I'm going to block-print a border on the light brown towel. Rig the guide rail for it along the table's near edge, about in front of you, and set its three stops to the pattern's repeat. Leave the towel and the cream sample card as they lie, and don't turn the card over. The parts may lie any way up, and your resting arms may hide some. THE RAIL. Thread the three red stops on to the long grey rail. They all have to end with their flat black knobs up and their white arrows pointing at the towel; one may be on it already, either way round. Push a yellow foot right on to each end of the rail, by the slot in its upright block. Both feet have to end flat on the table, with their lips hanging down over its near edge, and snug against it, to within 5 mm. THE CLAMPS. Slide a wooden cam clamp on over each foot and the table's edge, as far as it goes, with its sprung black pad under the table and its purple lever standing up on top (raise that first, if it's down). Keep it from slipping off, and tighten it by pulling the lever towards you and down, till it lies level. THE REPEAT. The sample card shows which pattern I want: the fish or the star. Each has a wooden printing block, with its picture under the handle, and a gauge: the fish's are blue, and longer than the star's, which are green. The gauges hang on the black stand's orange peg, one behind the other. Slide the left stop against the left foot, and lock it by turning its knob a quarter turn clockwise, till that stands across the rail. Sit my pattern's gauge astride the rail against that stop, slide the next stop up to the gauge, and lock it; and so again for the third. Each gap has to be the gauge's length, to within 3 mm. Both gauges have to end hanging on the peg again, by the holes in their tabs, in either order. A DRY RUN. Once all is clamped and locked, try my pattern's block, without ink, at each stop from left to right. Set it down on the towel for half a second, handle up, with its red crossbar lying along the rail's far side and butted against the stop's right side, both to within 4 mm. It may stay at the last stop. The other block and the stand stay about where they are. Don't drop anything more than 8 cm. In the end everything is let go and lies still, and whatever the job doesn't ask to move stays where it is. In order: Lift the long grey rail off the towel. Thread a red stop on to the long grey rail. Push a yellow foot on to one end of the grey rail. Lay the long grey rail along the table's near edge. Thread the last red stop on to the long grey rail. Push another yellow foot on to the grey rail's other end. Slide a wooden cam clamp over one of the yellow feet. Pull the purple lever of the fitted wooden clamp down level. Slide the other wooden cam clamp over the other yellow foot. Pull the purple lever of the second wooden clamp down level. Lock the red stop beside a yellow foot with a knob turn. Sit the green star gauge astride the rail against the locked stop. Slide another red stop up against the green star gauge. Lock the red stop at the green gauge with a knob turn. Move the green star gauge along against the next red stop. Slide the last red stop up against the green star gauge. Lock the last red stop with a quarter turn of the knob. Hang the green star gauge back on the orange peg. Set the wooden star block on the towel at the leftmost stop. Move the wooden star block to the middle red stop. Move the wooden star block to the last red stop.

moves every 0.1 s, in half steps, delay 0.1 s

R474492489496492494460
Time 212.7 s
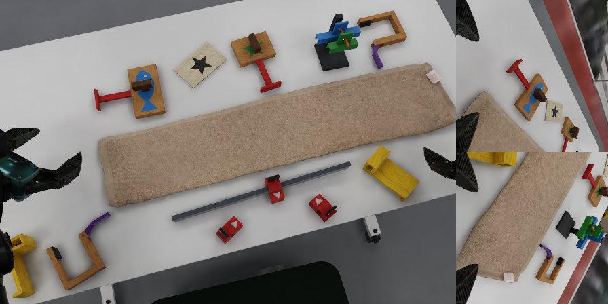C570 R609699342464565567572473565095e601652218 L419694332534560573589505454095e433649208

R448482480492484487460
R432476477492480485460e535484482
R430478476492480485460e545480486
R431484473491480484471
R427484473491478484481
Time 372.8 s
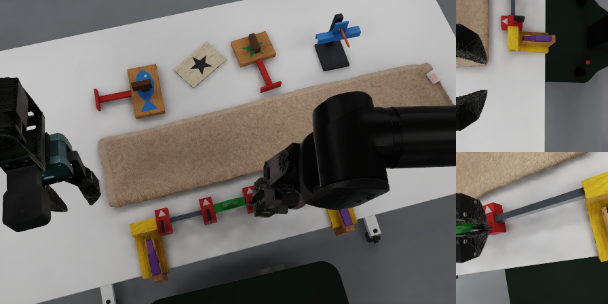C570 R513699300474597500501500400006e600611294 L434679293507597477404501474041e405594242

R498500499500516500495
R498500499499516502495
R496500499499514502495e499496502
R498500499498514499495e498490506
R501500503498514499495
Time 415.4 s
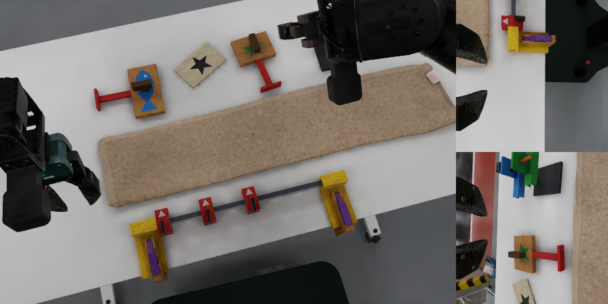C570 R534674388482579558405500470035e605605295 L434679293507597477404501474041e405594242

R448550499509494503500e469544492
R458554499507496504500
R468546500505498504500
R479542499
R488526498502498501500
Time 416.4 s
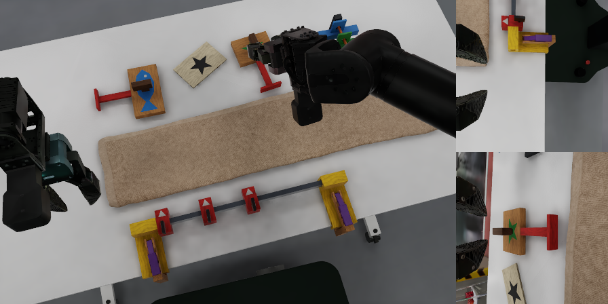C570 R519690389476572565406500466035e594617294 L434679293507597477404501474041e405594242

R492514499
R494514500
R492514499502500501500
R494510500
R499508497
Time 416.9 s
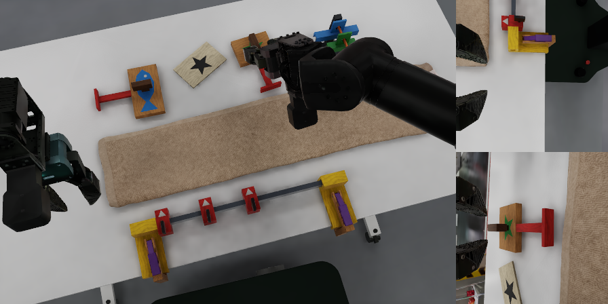C570 R517693389476571566406500465035e592618293 L434679293507597477404501474041e405594242

hold
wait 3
R496516520
R492532537
R489536540
R488532536
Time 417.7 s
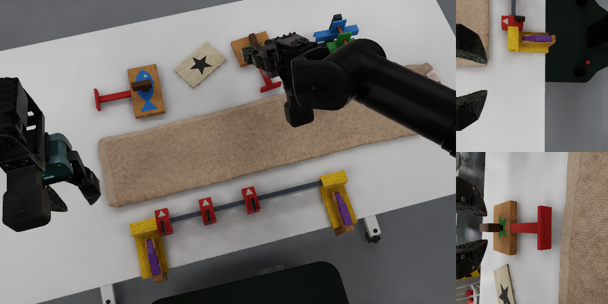C570 R516699393475571566406500465035e587619294 L434679293507597477404501474041e405594242

R492520525
R496510513
R498500506502502501465
R499498502499500502465
R498500499499500502475
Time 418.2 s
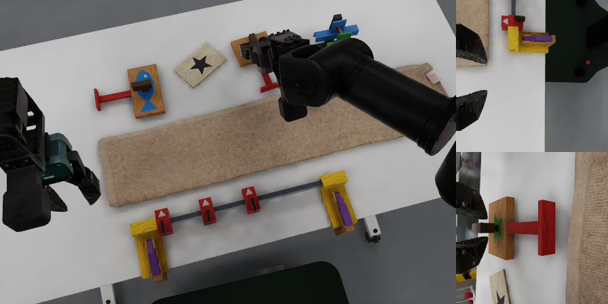C570 R514702398475571566406500465020e579619294 L434679293507597477404501474041e405594242

R504500501500500500488
R504500501500500500487
R502500501500500500487
R497470495
R493442489
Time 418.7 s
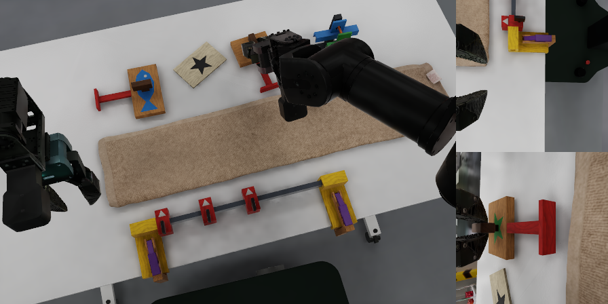C570 R514702397476571566406500465014e579619294 L434679293507597477404501474041e405594242

R486420491
R488442498
R480458478501502503490
R472462457
R470470465
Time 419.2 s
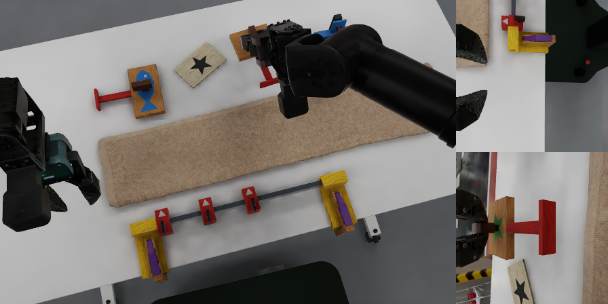C570 R512689393477571567406501467014e587617295 L434679293507597477404501474041e405594242

R472474465
R475472456
R458470442500500500490
R457474439
R457482439499502502490
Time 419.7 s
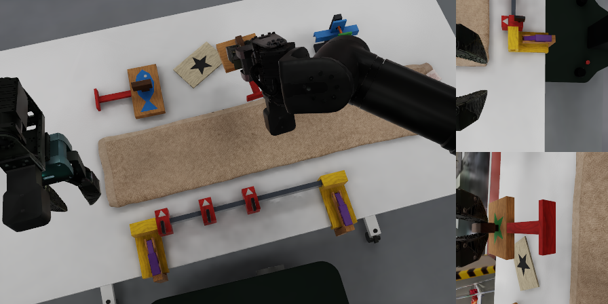C570 R505683381478571567405501468014e589618294 L434679293507597477404501474041e405594242

R456484437
R454488436
R454490436501500503490
R454494436e480530483
R453498434499500502490
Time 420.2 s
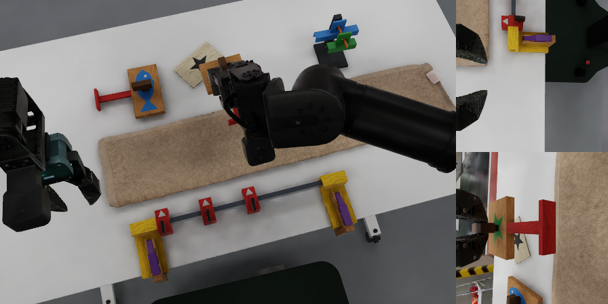C570 R497680368479571567405501470014e589622292 L434679293507597477404501474041e405594242

R455500434
R456500437499502502490
R456506437
R455510434
R456516435499500502490
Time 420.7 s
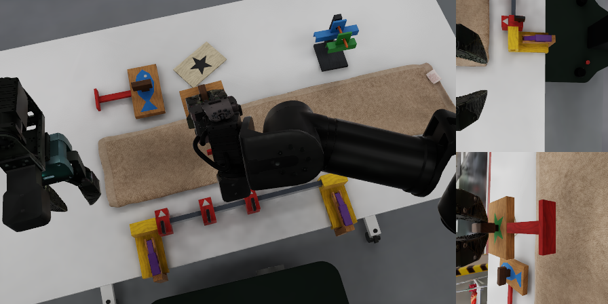C570 R487681351481571567404501472014e582629287 L434679293507597477404501474041e405594242

R458520437499502502490
R460528438
R461534440
R468538449500502500490
R472534457
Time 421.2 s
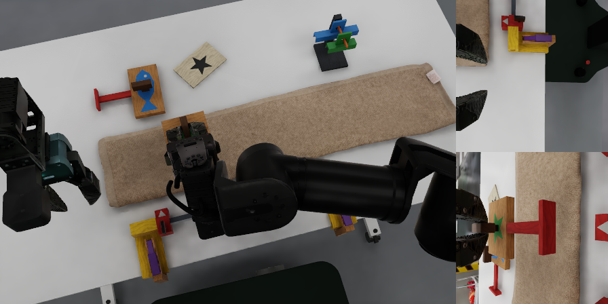C570 R478688336481571568404500473014e575635282 L434679293507597477404501474041e405594242

R478528465
R487516481
R489512484
R488510485
R487514483
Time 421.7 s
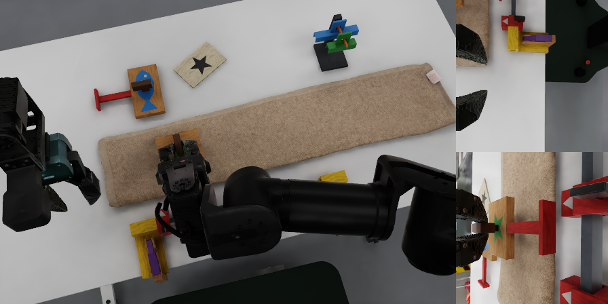C570 R474693330482571568404500474014e571639278 L434679293507597477404501474041e405594242

R490512486e489496503
R489508488e490496505
R489506490
R489508488
R490510486
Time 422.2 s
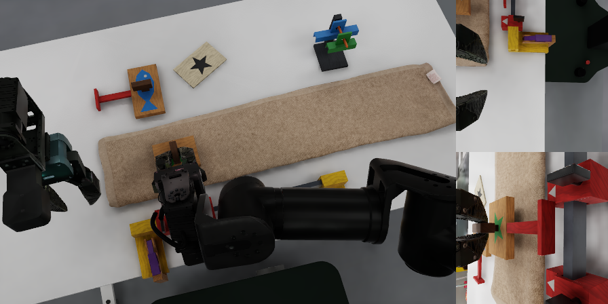C570 R472696328482571568403500474014e570639278 L434679293507597477404501474041e405594242

R494508487
R496502494
R496498501
R496498501
R496496501
R496496499
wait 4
R496498494502502501490
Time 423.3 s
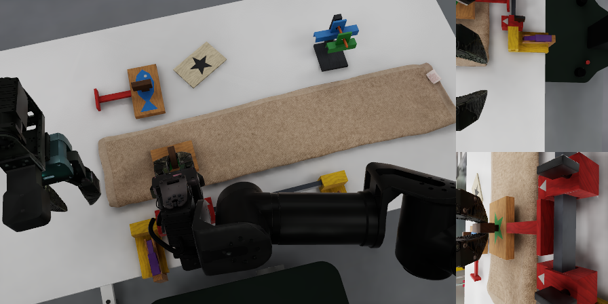C570 R471697326482571568404500474014e569640277 L434679293507597477404501474041e405594242

R491496489
R489500482503500499490
R492502485504500499490
R497508491
R500514494
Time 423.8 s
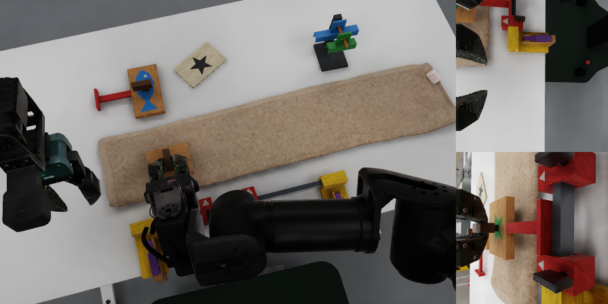C570 R469696324482569570403500474014e567640275 L434679293507597477404501474041e405594242

R502518494
R502520494
R502518494
R500512494498500499514
R500508494498500499509e498494506
